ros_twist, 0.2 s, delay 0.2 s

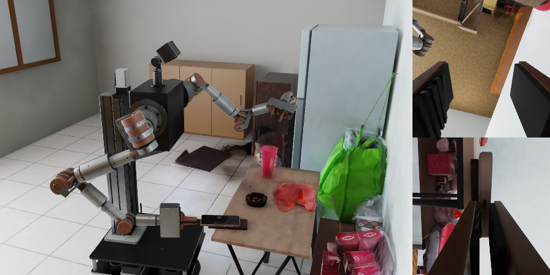R 321 -337 15, 99 16 0, 0 1 100, 5. L 634 197 342, -19 -97 -18, 95 -13 -28, 40. Base. Head 0 54. Camera 660 -1787 941, -18 92 -34, 98 19 0

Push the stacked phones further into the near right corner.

right_twist: {linear: {x: 0.057, y: 0.007, z: -0.005}, angular: {x: -0.02, y: 0.01, z: 0.00}}
right_gripper: {position: 0.002}
left_twist: {linear: {x: 0.000, y: 0.000, z: 0.000}, angular: {x: 0.00, y: 0.00, z: 0.00}}
left_gripper: {position: 0.040}
cmd_vel: {linear: {x: 0.000, y: 0.000}, angular: {z: 0.00}}
head: {pan: 0.00, tilt: 0.00}
